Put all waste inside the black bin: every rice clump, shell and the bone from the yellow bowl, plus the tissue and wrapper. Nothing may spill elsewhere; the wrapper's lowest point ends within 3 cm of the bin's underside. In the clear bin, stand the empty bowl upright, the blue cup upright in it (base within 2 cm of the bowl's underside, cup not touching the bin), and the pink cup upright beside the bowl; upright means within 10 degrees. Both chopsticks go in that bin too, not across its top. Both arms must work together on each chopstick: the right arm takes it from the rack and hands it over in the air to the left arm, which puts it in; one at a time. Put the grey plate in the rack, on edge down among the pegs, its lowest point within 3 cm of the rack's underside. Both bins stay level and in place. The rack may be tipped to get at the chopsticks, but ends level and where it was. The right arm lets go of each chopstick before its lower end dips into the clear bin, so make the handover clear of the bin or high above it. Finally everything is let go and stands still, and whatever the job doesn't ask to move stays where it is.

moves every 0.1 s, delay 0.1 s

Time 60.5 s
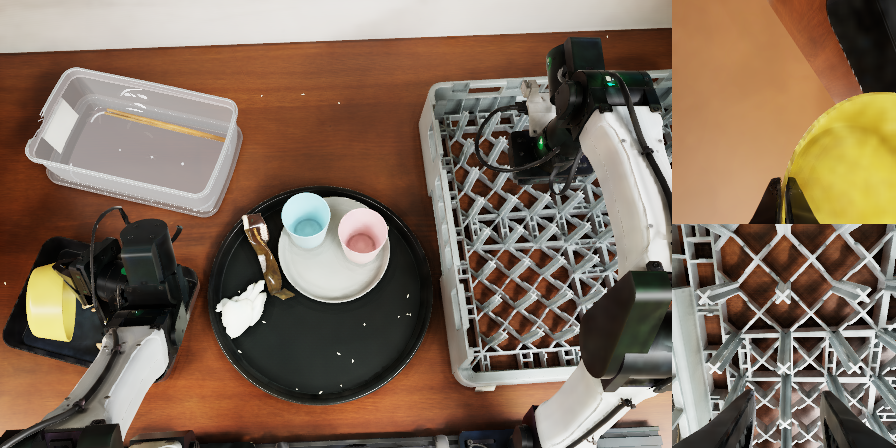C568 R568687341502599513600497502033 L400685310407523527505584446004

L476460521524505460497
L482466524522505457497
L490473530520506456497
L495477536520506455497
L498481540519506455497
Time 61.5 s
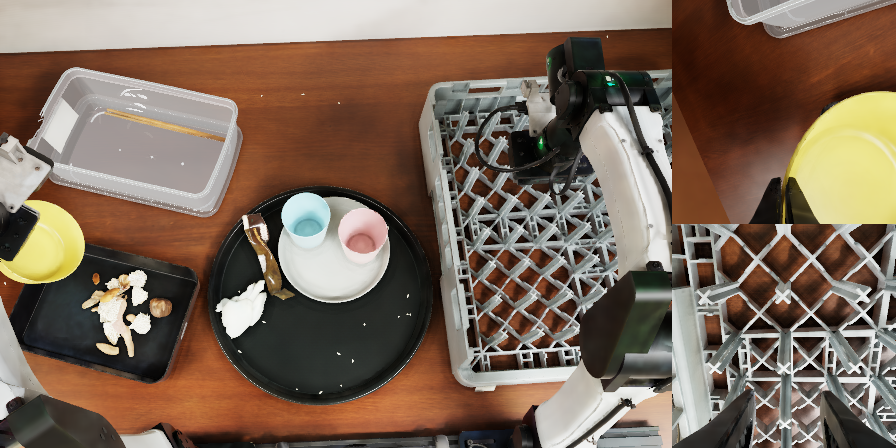C568 R568687341502599513600497502033 L385669326472587541583544464004

L556489577513517457497
L562486580513518458497
L558485580513517460497
L553486577512515463497
L547495566508511469497
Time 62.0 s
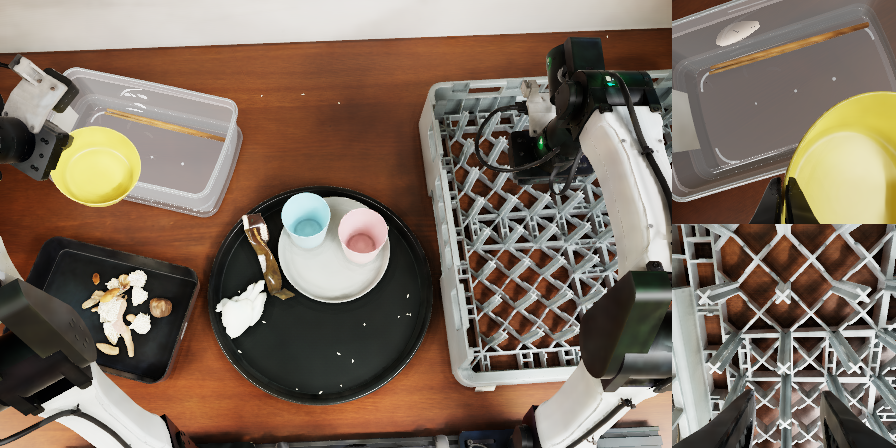C568 R568687341502599513600497502033 L401671356522585548586506450004

L543504554504508474497
L538522536498505480497
L532537523494503484497
L521554512492501487497
L513567506491500489497
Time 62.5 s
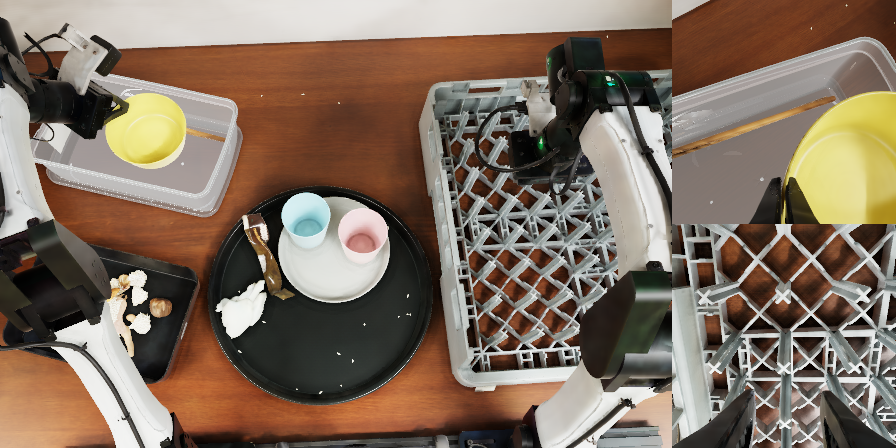C568 R568687341502599513600497502033 L413683373543579543581487442004

L509571499491499489497
L508568497492499490497
L507546499497499492497
L505527503500500494497
L505511504502500494497
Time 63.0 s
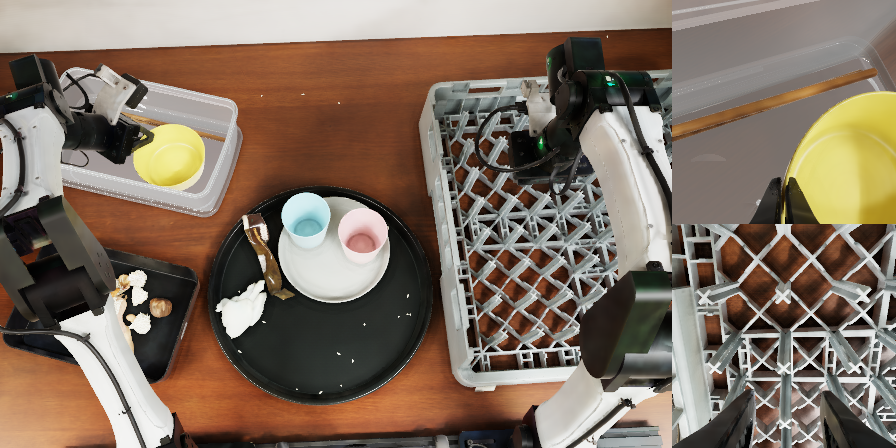C568 R568687341502599513600497502033 L415708374546580538580480444004

L504505505502500494497
L506505502500500494497
L506504501500500494497
L506504501500500494521
L506504500500500494521
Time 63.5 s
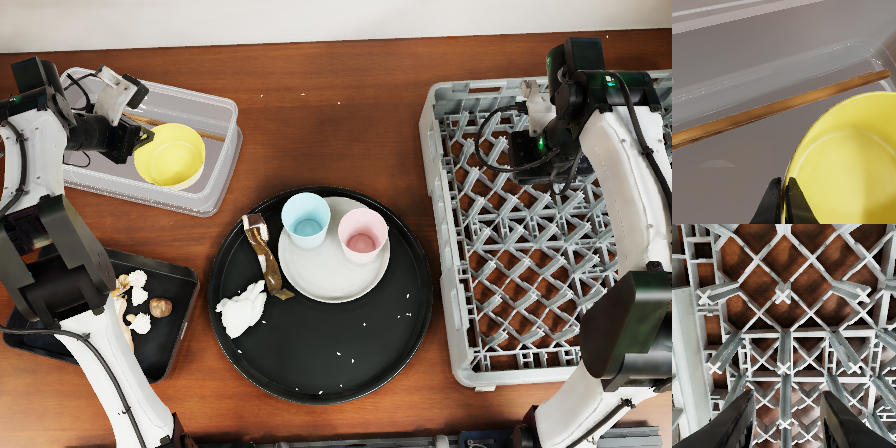C568 R568687341502599513600497502033 L414709376545580540581483444006

L506505499499500493514
L507504499499500493500
L506504500499500494500
L504504499499500496500
L494474500504501499500
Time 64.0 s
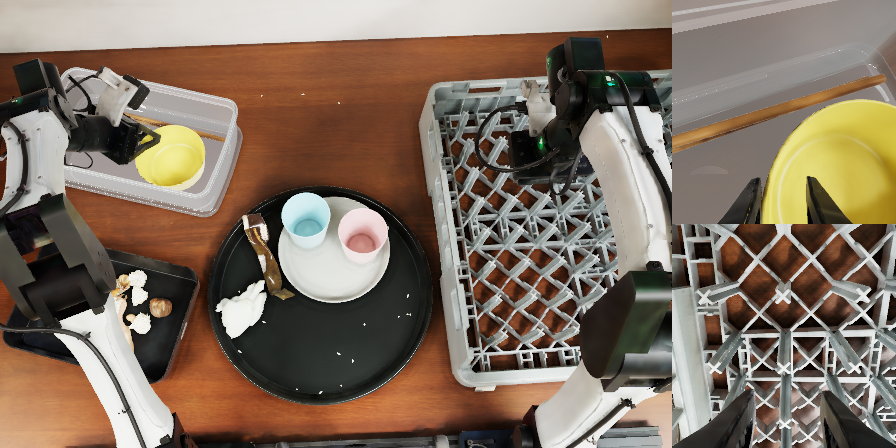C568 R568687341502599513600497502033 L415710376548578540580479444023

L484444500510501501500
L480422498513501503500
L474407496516500505500
L478410493515500505500
L484419493514501506500
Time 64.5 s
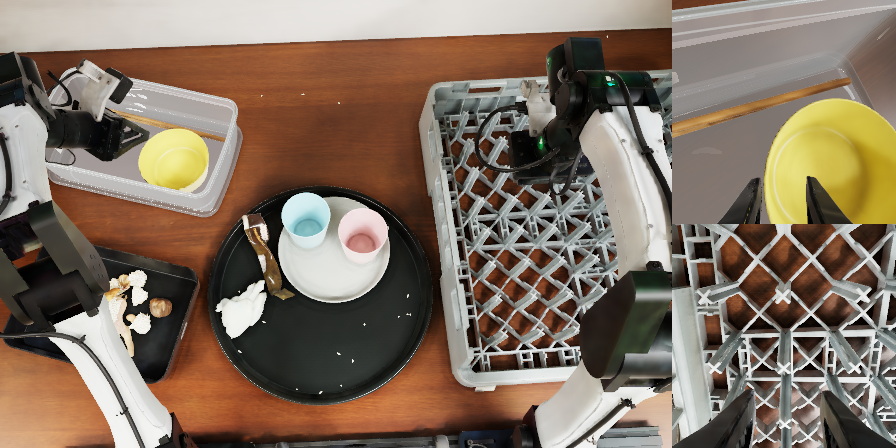C568 R568687341502599513600497502033 L412698372552576539579475445023

L491442497512501505500
L493460499510501505500
L494469500508501505500
L493470500508501505500
L493470500508501505500
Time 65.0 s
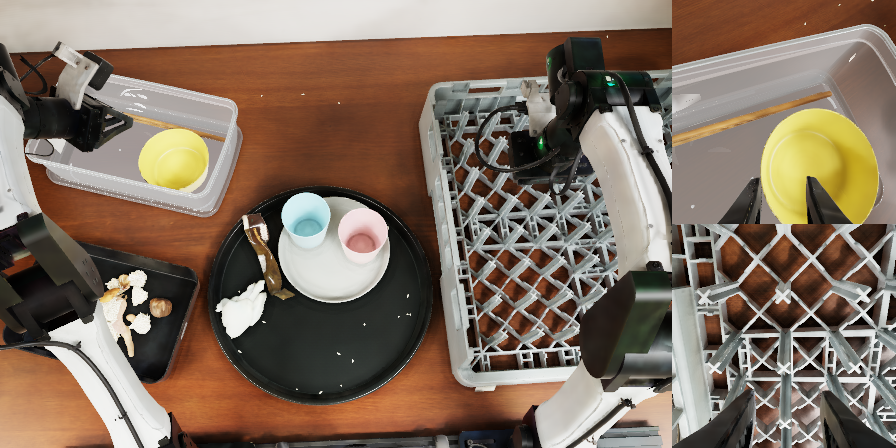C568 R568687341502599513600497502033 L411688371552574542579477443023

L493470500508500505500
L494473500507500504500
L496479500505500504500
L498488500503500502500
hold
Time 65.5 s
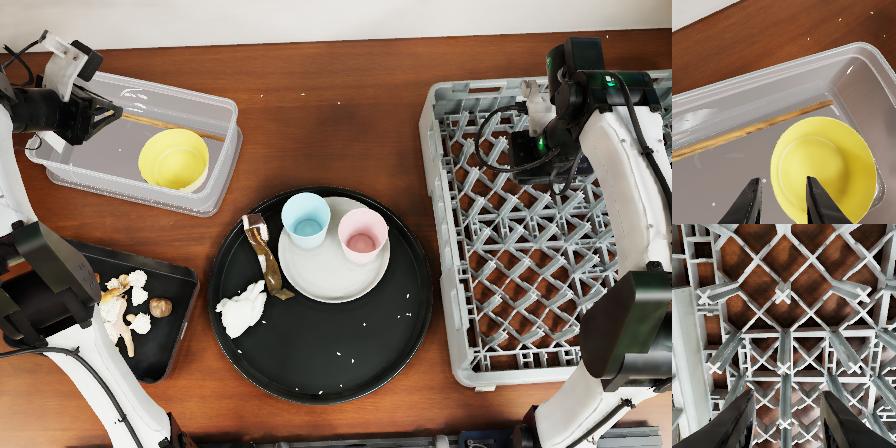C568 R568687341502599513600497502033 L409680371549573548580485441023

L499504499
L499505499
L499505499
L500505500
L500505500
L500505500
L500504500
L500504500
L500504500
L500504500
L500504500
L500504500
L500504500
L500504500
L500504500
L500493500498497502500
L500483500497494503500
L526489477489491503500
L552498455482488502500
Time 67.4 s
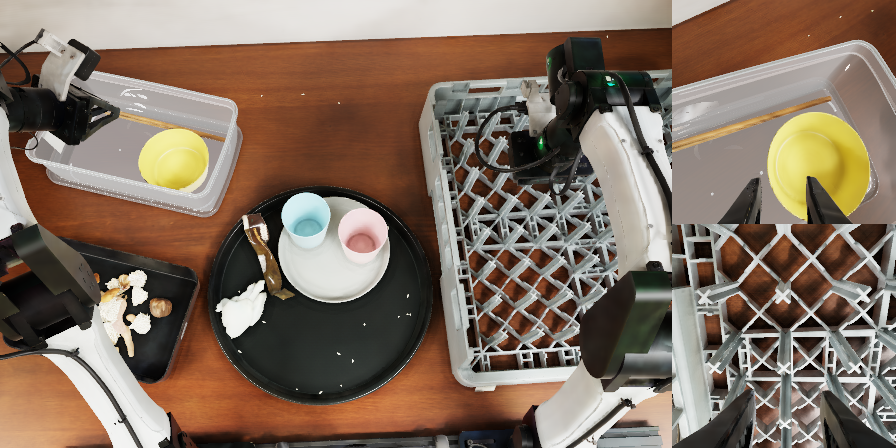C568 R568687341502599513600497502033 L409679369547575546582483445023

L570496449485487505507
L571484459494486509507
L566481464498483510507
L562485463496481509500
L561491463495480508506
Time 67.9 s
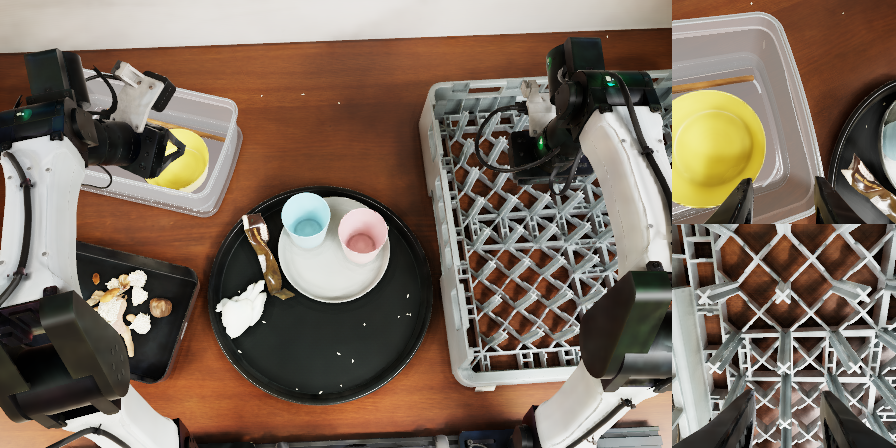C568 R568687341502599513600497502033 L438677352536584541589484456031

L560492464496479507500
L564494462496482506505
L567494462497486504500
L543514468496488504500
L518534474495489504500
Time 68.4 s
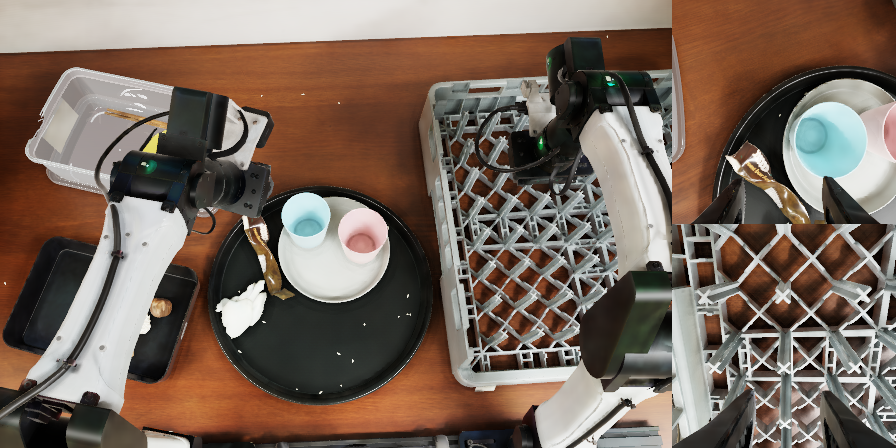C568 R568687341502599513600497502033 L469676335525589538593488466038

L499530491498490503500
L498515503503493501500
L501499507506496500500
L500499502503498501500
hold
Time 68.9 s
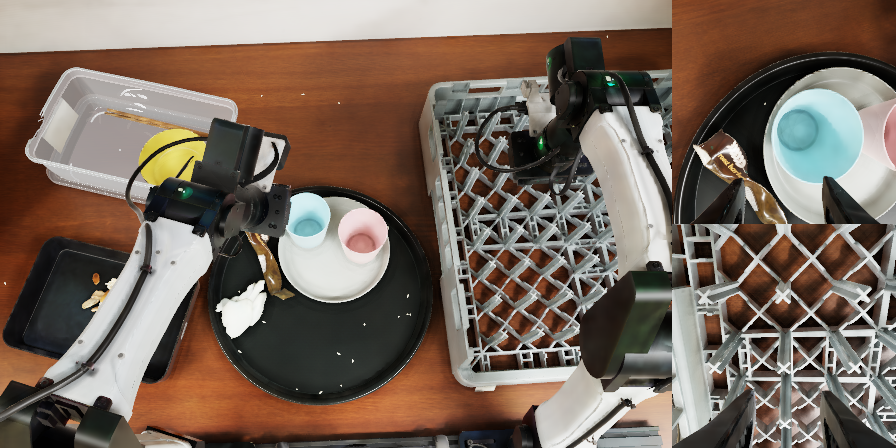C568 R568687341502599513600497502033 L472684332522590538596488474038

L501498499
L501498499
L500498499
L500498500
L500497500
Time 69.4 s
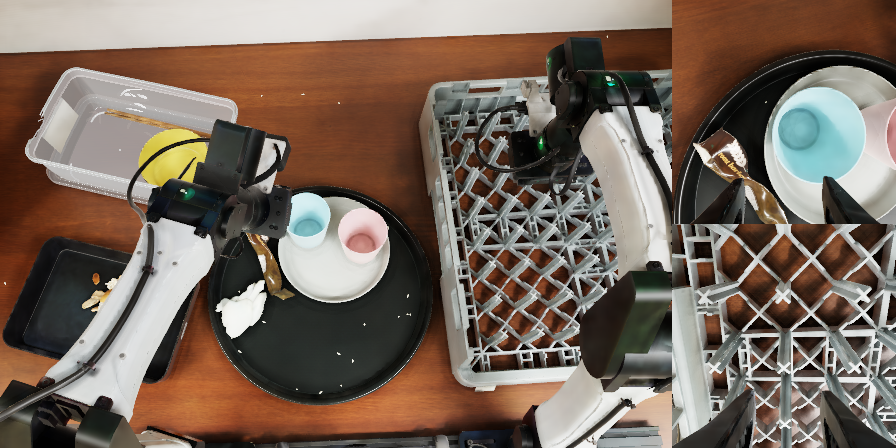C568 R568687341502599513600497502033 L472685332521590538596489475038

L501496500
L500497500
hold
hold
hold
